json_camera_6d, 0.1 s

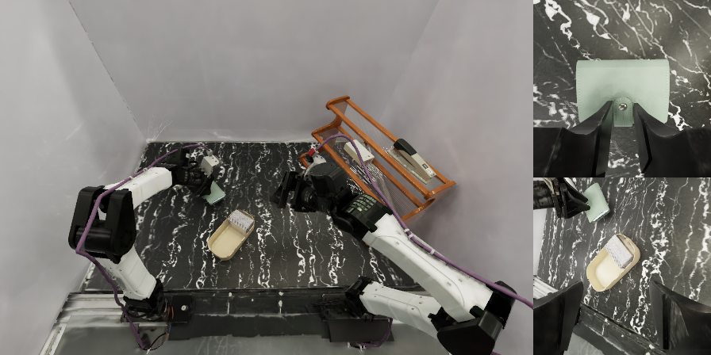R 53 61 660, -52 -19 83, 82 15 55, 74. L -235 46 889, 45 14 88, 66 61 -43, 21. Camera 812, 1 -62 -79
{"right": {"position": [0.053, 0.061, 0.660], "rotation": [0.227, -0.970, -0.081, 0.822, 0.146, 0.550], "gripper": 0.074}, "left": {"position": [-0.235, 0.046, 0.889], "rotation": [0.600, -0.777, -0.189, 0.659, 0.615, -0.434], "gripper": 0.021}}

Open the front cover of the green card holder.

{"right": {"position": [0.027, 0.044, 0.686], "rotation": [0.232, -0.971, -0.049, 0.732, 0.141, 0.667], "gripper": 0.061}, "left": {"position": [-0.212, 0.056, 0.893], "rotation": [0.657, -0.713, -0.245, 0.520, 0.663, -0.538], "gripper": 0.008}}
